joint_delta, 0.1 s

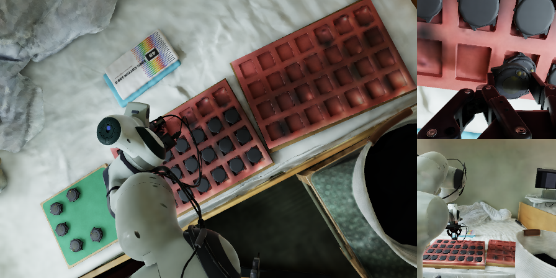R joints 28 54 8 -92 -16 151 9, 399 -569 84, 3 -8 -100, 79 61 -3, 46. Camera -6 -457 1137, 20 -8 -98, -98 -2 -20

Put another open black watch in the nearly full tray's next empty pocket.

R457495509502518489477460
